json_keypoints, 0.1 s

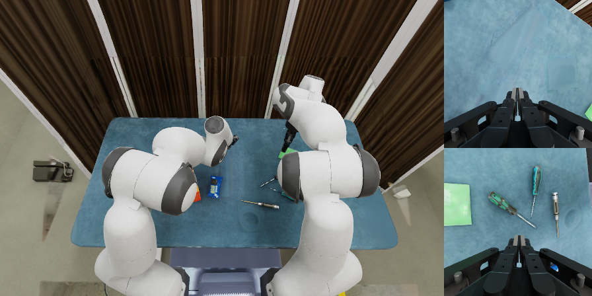R 532 -257 182, -35 19 -92, -84 36 40, 1. L 572 -5 127, 33 -16 -93, 38 -88 29, 2. Camera -91 20 1133, 55 0 -84, 1 -100 1
{"right": {"points": [574.1, -280.1, 292.3, 540.5, -260.8, 178.3, 522.8, -253.3, 186.7]}, "left": {"points": [531.5, 14.2, 238.1, 575.8, -14.8, 129.8, 567.5, 4.2, 123.5]}}

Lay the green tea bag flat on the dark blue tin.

{"right": {"points": [597.8, -317.6, 259.3, 557.8, -298.5, 147.3, 541.4, -291.3, 156.2]}, "left": {"points": [547.1, -28.5, 221.3, 595.6, -57.5, 115.0, 586.0, -41.4, 108.1]}}
